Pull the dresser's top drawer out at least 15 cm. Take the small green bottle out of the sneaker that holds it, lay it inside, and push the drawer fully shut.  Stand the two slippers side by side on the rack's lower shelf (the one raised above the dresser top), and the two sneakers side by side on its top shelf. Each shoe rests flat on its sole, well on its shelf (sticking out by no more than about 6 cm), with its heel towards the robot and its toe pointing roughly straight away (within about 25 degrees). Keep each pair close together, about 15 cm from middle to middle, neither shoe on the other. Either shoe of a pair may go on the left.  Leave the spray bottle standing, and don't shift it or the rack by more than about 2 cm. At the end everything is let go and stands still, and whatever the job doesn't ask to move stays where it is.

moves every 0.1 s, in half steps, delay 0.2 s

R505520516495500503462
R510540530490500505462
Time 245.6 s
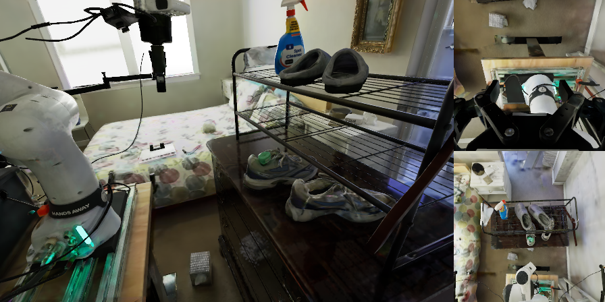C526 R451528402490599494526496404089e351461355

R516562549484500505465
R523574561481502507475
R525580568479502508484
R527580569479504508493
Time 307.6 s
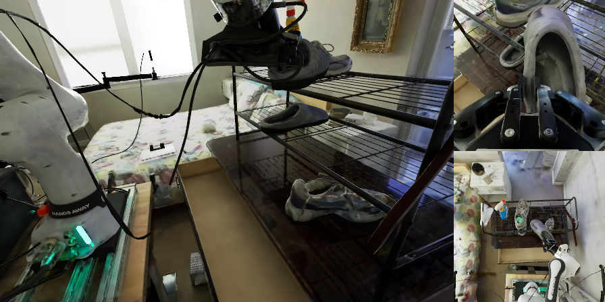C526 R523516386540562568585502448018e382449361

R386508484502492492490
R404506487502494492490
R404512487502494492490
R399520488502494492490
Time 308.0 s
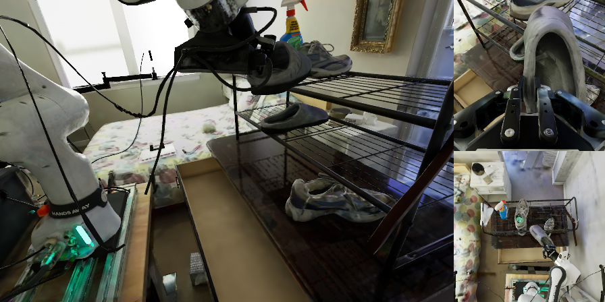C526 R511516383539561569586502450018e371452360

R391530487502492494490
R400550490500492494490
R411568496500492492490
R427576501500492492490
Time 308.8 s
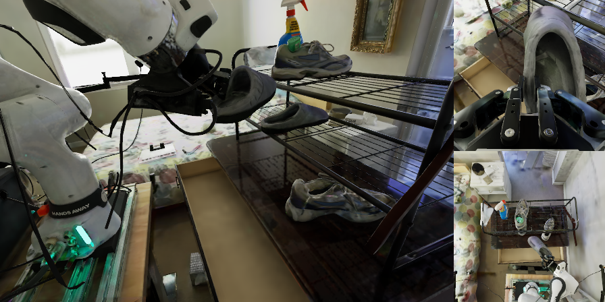C526 R490529379535559572589503454018e355458361

R519574520498504493490
R539572529500510494490
R550578536500514494490
R562574542500518494490
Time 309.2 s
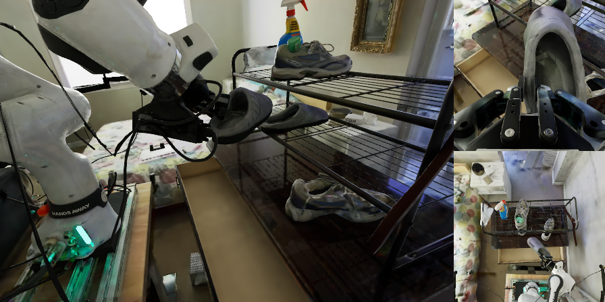C526 R490540380535561571589502454018e359456359

R572564545499522496490
R580554546499526496490
R561540533497520497490
R566532531495520496490e579480516
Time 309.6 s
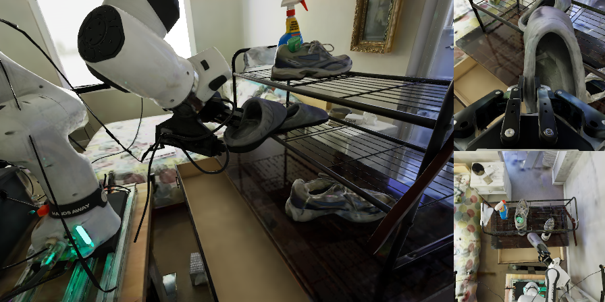C526 R499548386543559569584502446018e368453356

R575526529495524496490e583480523
R586526535495528494490
R567528527495522496490
R568532529494522500490
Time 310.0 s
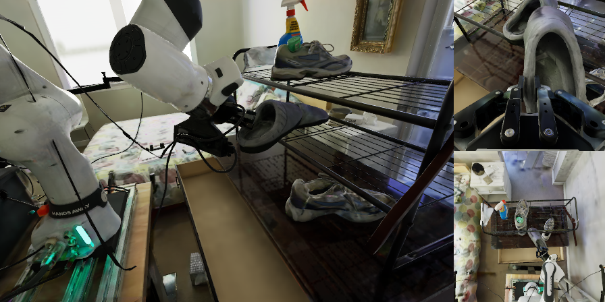C526 R509551392551558564577502436018e379450357

R573534529493526502490
R584534534491532501490
R565532528491524501490
R563536532488526505490
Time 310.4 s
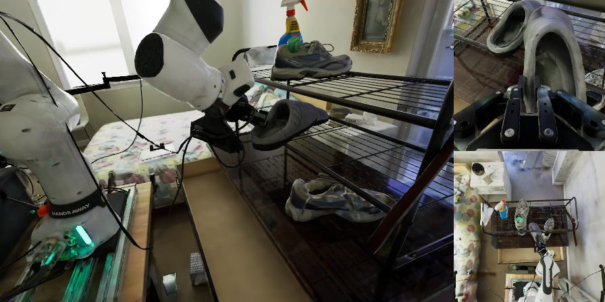C526 R519553398558557558569503428018e390448361

R568536531488530507490
R574534533487534509490
R575538542486536510490
R577540542486536512490
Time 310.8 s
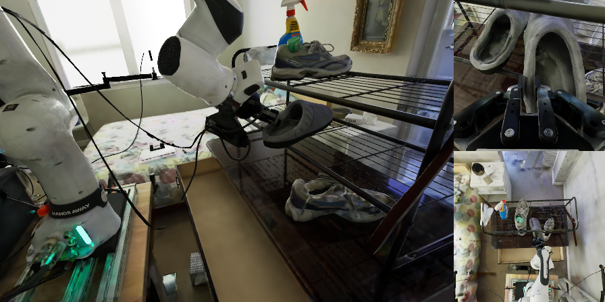C526 R529555404565558549559504419018e401448367

R568542538483532514490
R560544529486526512490
R552544520486522510490
R543540511487518509490
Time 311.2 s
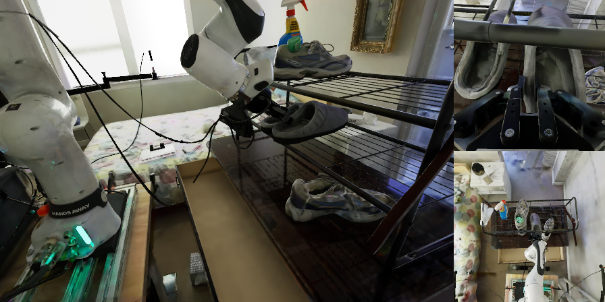C526 R540558412569562537545504411018e414451374

R534536506487514509490
R523530501487510509490
R515526500489506507490
R507522498490504505490
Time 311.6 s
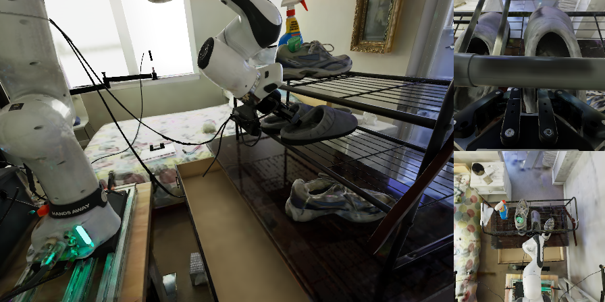C526 R547562416570564531537504407018e424455379

R504522495490504505490
R502522494490504505490
R502522494490504505490
R497520495490504505490
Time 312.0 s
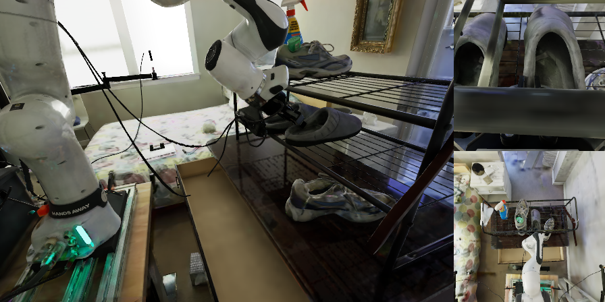C526 R551564417570565529536503407018e428457382

R494518494490504505490
R488514492492502506490
R486512491492502506527
R485510489492502506527
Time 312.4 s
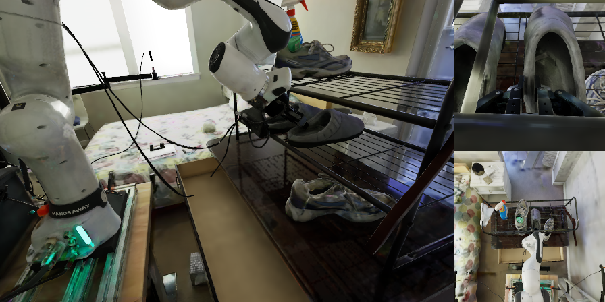C526 R553565417571565529535503407018e430458383

R485510489492502506527
R483510493492502506518
R487510496494500505510
R492506500
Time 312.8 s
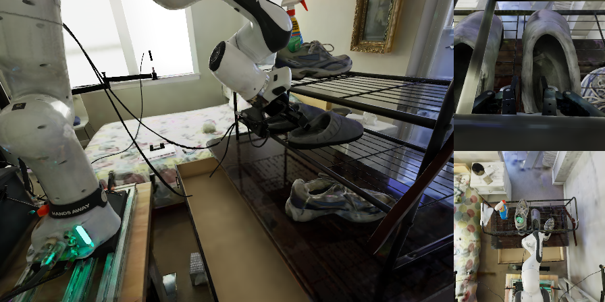C526 R552566416570566527535501406040e430458383

R496504499
R501502496
R502502494
R501502496
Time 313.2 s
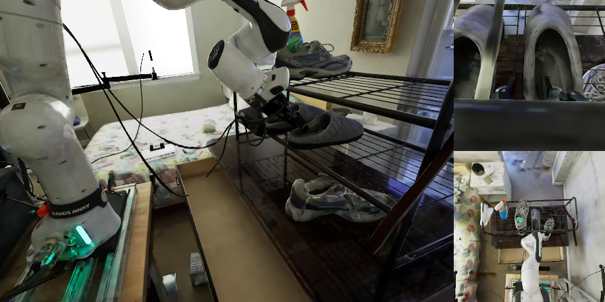C526 R551566417569568526535500406046e430458383

hold
hold
hold
hold
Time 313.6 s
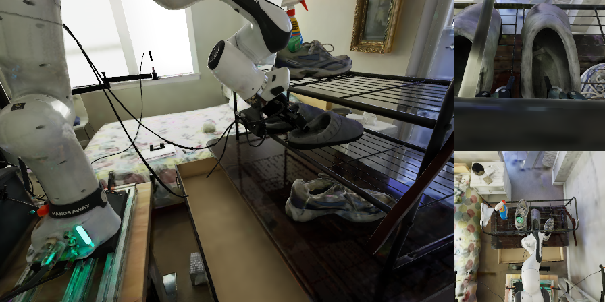C526 R551567416569568525535500406046e429458383

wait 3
R481488494
R459476485
R434464476
R412452467
R405456448502500501540
R406466431503498503540
R425478444503498503540
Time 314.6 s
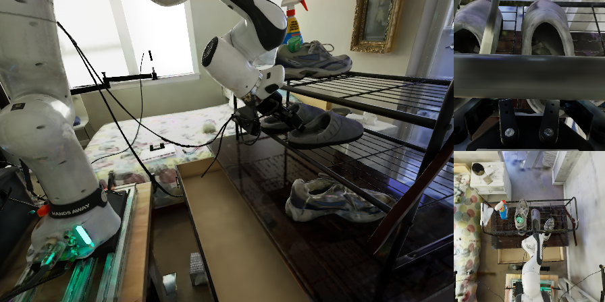C526 R546564413568569525534499406047e426456381

R440502438505500506531
R450520437504500507522
R457534428505498510514
R466528448506498506505
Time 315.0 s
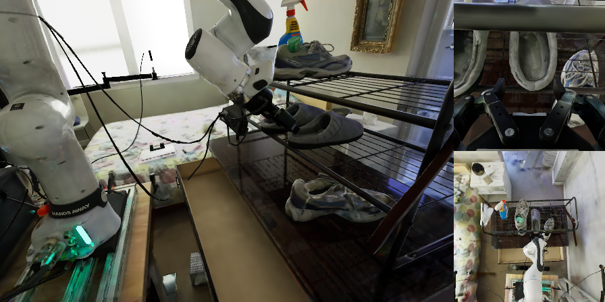C526 R538562403567571523534498406079e418452376

R471538451508504509500
R473548452507508512500
R479558445504512516500
R483552459504510514500
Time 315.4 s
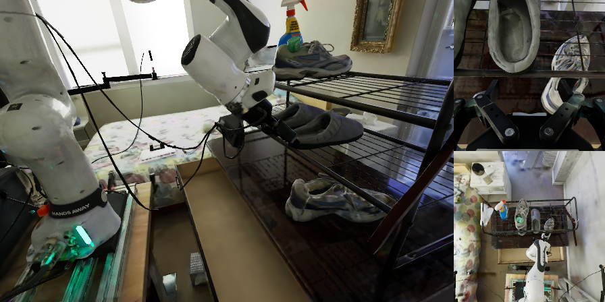C526 R535568393564574521533498406089e417452374

R488566463502514515500
R490576464499520516500
R495588456498526520500
R498568464497522516500
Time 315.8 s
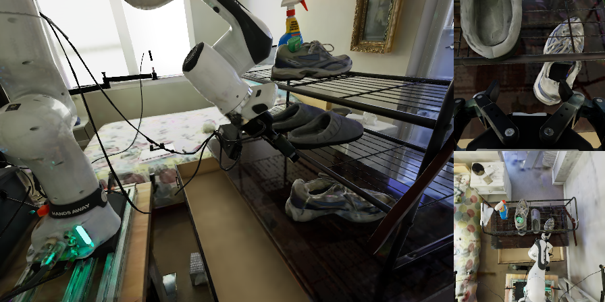C526 R534575386561578517528499404089e420453375

R498564466498528514500
R495556467499532510500
R493550469498532508500
R494540473496526507500
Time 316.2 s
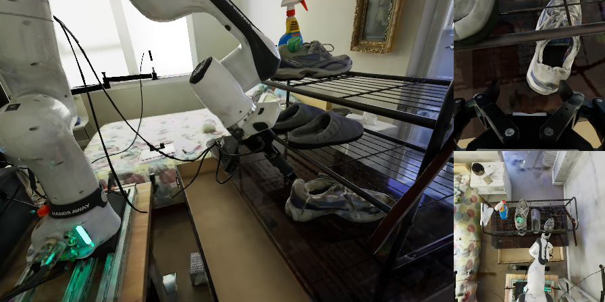C526 R532586381556583510517500401089e427456378

R490530478496524505500
R486522483498524501500
R483516486498522499500e498512554
R485512489498520499500
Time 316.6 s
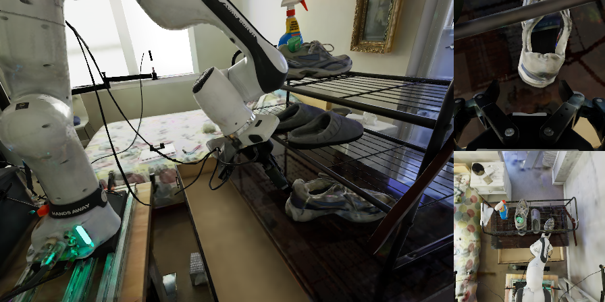C526 R530592377554584502503500400089e432459383

R487510494498516499500
R485512493501516498500
R484510491501516498500
R484510491501516498500
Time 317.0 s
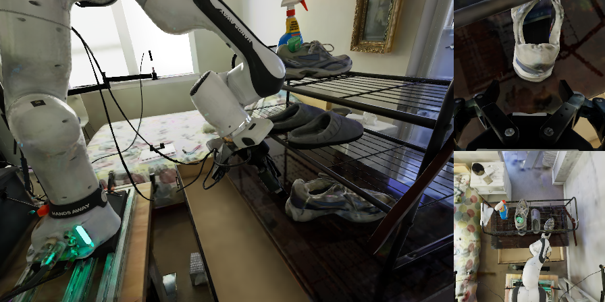C526 R528594376554584496494499400089e431460389

R488506492501510498500
R491504495501506498500
R493502496
R495502496
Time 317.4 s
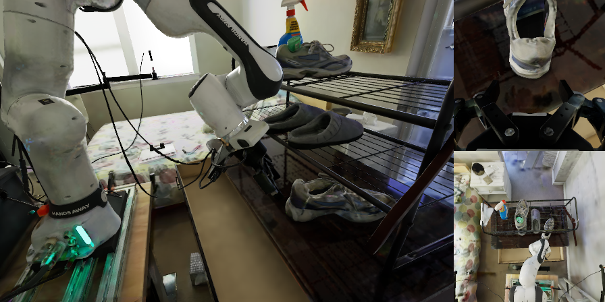C526 R526595376554584493488499401089e431461393

R495500496
R495500496
R496500499
R496502501
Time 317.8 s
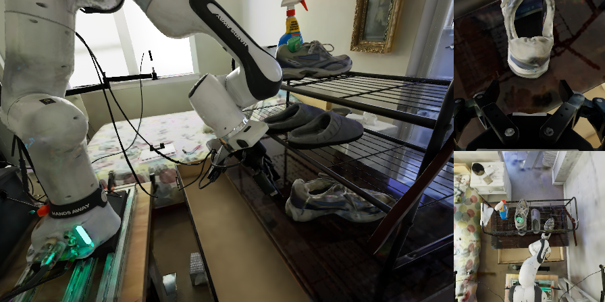C526 R526595375554584492487499401089e431462394

R495502503
R495502503
hold
hold
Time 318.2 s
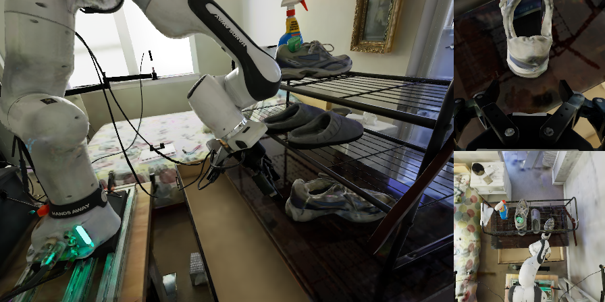C526 R526595375554584492486499401089e431462394

hold
hold
R524500497501500496500
R544504495500500494500
R566508489499500491500
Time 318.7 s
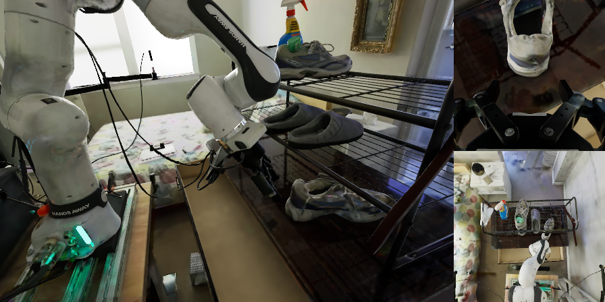C526 R526596375554584492487500401089e431462395

R581512483497502489500
R567514485496502493500e535540544
R562518488495502494500e533544550
R557520490495502496500
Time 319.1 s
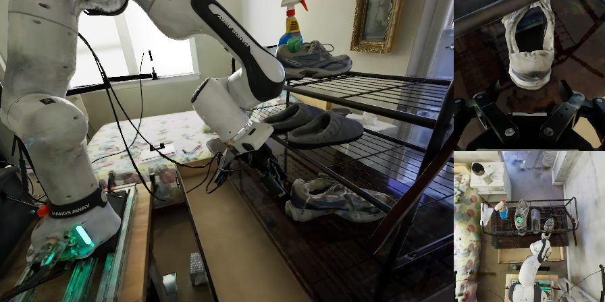C526 R532595374559581494487502401089e432463395

R556518494495502496500
R552514495495502496500
R540512493
R536510492497504497500
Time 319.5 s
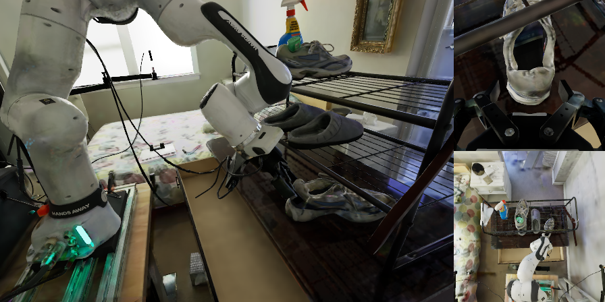C526 R539597373561579493488501401089e436467399

R532508491
R533508493
R533510495499504498500e515530532
R533510493e515532532
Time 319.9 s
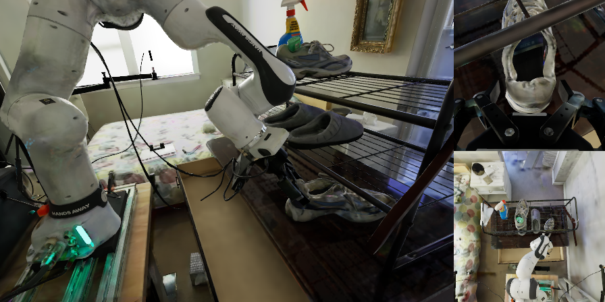C526 R542597373563578493488500401089e437469402

R530512492
R522512496
R517510499
R515508500
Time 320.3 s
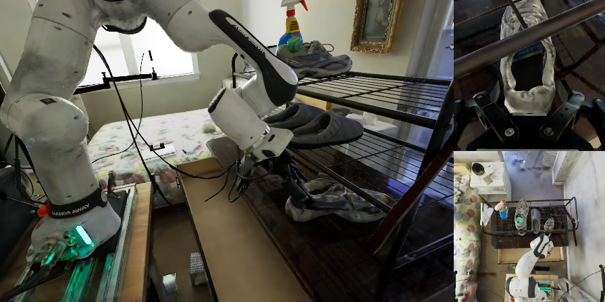C526 R545597372564577492487501401089e438471404

R513506500
R511506499
R506506500
R502504499500502500460
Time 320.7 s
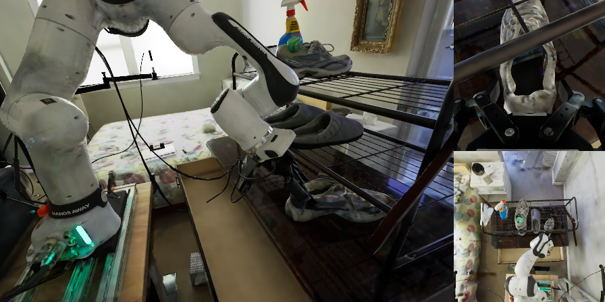C526 R547598372564577492487500401089e439473405

R500502500500502500460
R498498499500500500460
R498496499500500500460
R498496499500500500460
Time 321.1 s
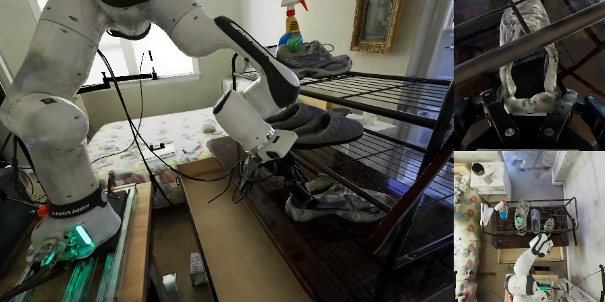C526 R547599372563577491487500401077e440474406

R498496499500500500460
hold
hold
hold
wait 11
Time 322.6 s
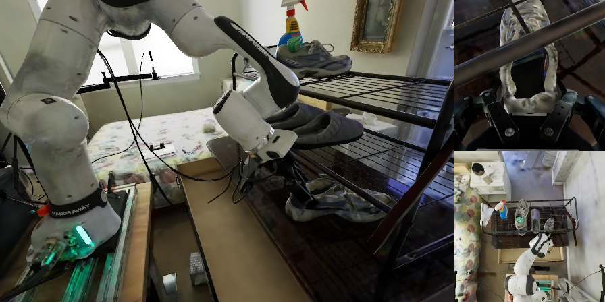C526 R547599372563577491486500401077e439474407

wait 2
R482488505
R465478506
R436480510
R414484515
R411492517e429472526
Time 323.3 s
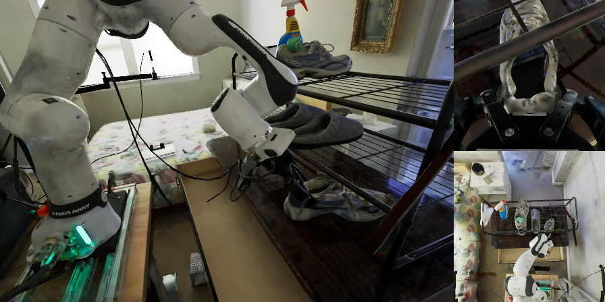C526 R544597372563577490486499401077e436472407

R405496517e424474531
R407498517505496497490
R418500517506496495490
R434496505505488497490
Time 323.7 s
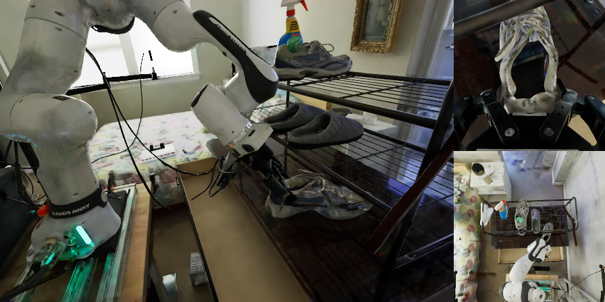C526 R532595373562578489486497401077e428468410

R450490493504480499490e456468480
R470484474503468503490e478456443
R485478462502456507490
R491478455502450507490
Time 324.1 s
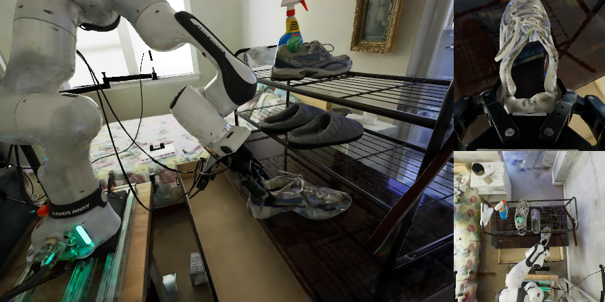C526 R520596373561579492491496400077e419465411

R495476455504448507490
R495476455506446508490
R497474455506446508490
R498472458506444508490
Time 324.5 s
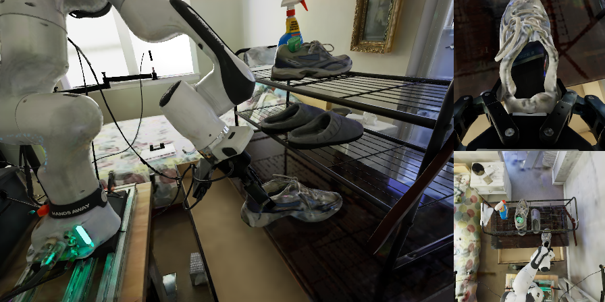C526 R516594365556583502515492401077e418459400

R500472460506444506490
R498476466508452507490
R503478476510466503490
R504474472508468502490
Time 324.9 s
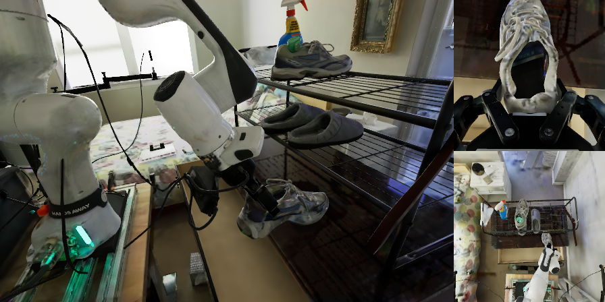C526 R513591356546588515544493410077e417452378

R505466464505464504490
R503460457501462504490
R502466467503472505490
R493450469503476505490
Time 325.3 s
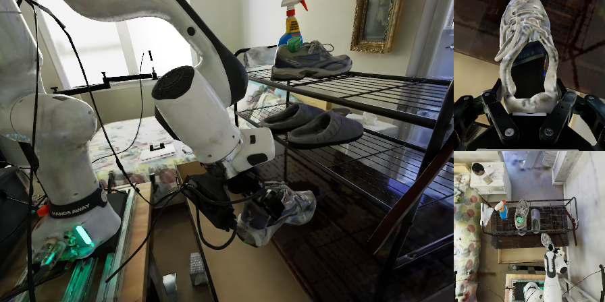C526 R512590351538589525562495422077e412451357

R487432469505476506490
R492438477505484506490
R497452482508494502490
R500470492506500502490
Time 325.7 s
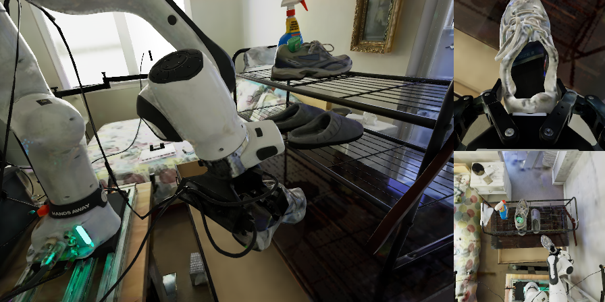C526 R510584346531591529574496433077e405451350

R500484500505500504490
R499492504502500507490
R499496504502502507490
R501496498502502507490
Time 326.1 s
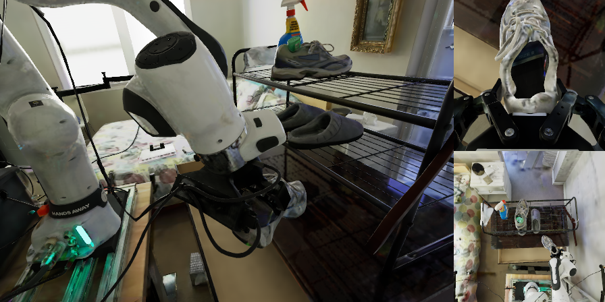C526 R509580345532589532576496435077e399451346

R502496492
R503500490
R502502492
R501504496
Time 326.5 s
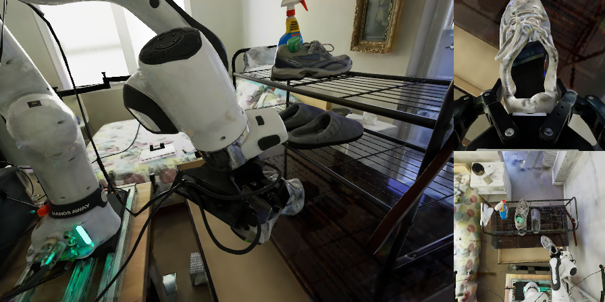C526 R509579345530589533575499434077e399451347

R501504498
hold
hold
hold
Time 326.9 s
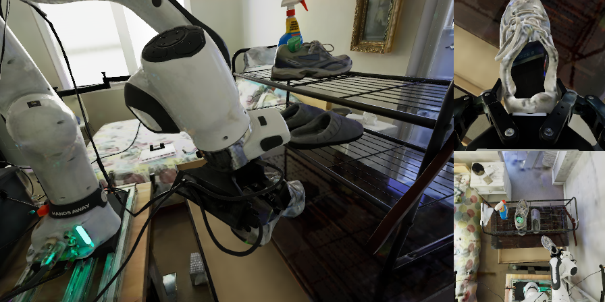C526 R509579344529590532575499434077e400451348

hold
hold
R492472506503500497490
R482446511503498497490
R469404518508496494490
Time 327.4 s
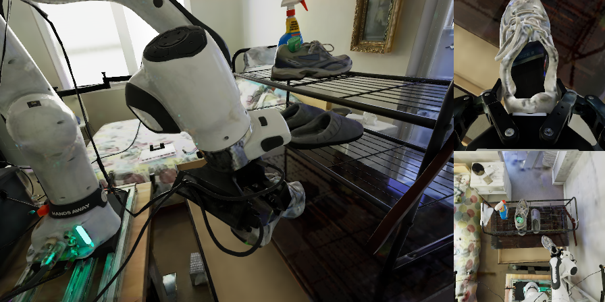C526 R509580344529590532575499434077e399451348

R458368523512494489490
R448342526515494486490
R441330530517494484490
R437328535517494484490
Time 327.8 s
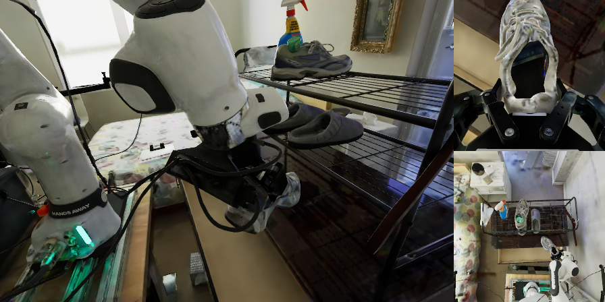C526 R507569345527591532577500436077e389451347

R436330537515494486490
R440334538513494485490e352564486
R447336538512496487490e374564487
R471340548513504485490
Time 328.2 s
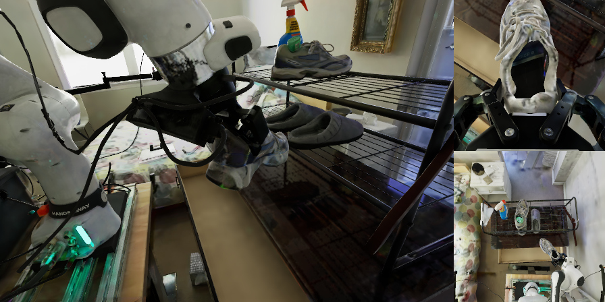C526 R499544348530587539579501438077e367456345

R493344556514512483490
R533368569514526483490
R563388580515536484490
R584422580515540484490
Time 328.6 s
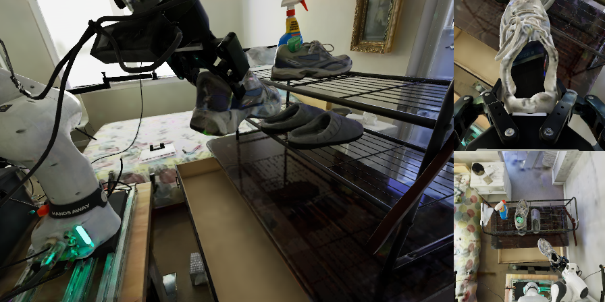C526 R495521354537583542576499435077e353463345

R595448573513540485490
R598466563512538487490
R575484542511526491490
R576490540509524490490
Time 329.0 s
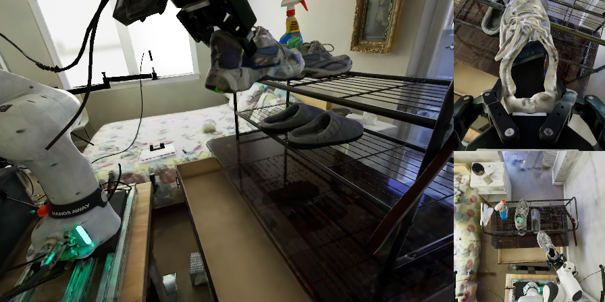C526 R504507365550578538563498422077e352462347

R580488539509524490490
R592482549509526490490
R581486544507522492490
R587490545506518494490
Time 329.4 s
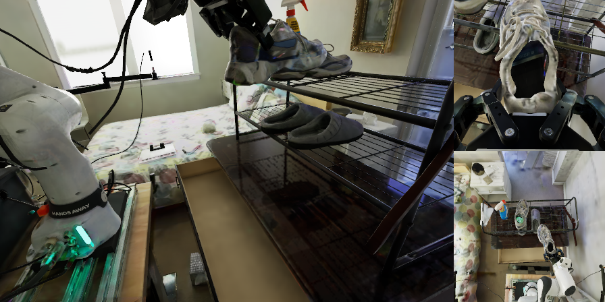C526 R513506371556576533553499415077e358458351

R590492547506518494490
R600492549506518494490
R588494542504514493490
R591498545504512495490
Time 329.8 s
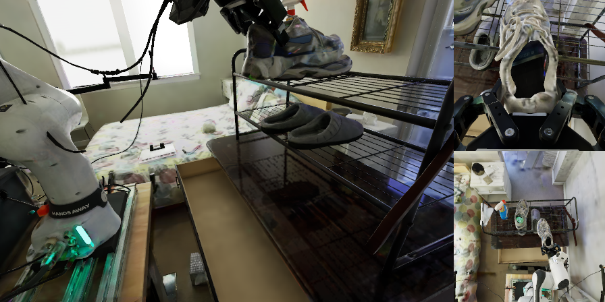C526 R523505378560575529545499411077e366454354

R593502545504512495490
R599502551503510497490
R587502543503508497490
R592504543501508496490
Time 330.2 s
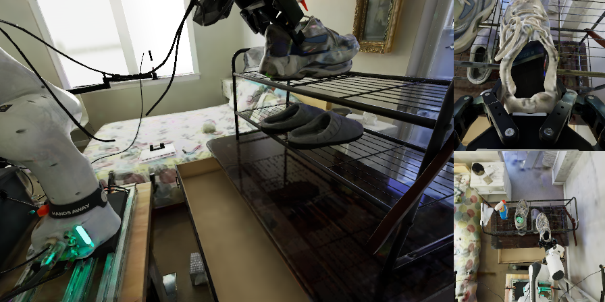C526 R533506385561575526540500408077e376450359

R595504544501508496490
R600506548501510496490
R587504537499508496490
R591506536499508496490
